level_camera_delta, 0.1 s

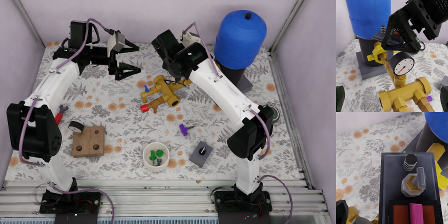R 94 670 575, 25 69 68, 94 -1 -33, 92. L -80 644 564, 97 22 12, 13 -1 -99, 92. Camera 956, 3 87 49, 100 -4 0

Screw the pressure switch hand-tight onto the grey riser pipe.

R501485490501467502501 L500500500500500500501
